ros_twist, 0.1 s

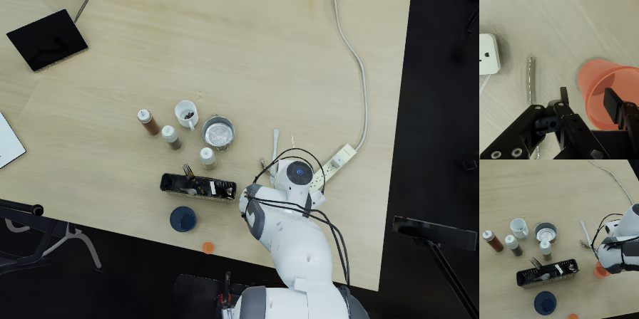R 479 22 74, -8 5 -100, -74 66 9, 44. Camera 286 120 1284, 25 4 -97, 16 -99 0

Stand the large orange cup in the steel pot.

twist: {linear: {x: 0.000, y: 0.000, z: 0.000}, angular: {x: 0.00, y: 0.00, z: 0.00}}
gripper: {position: 0.044}
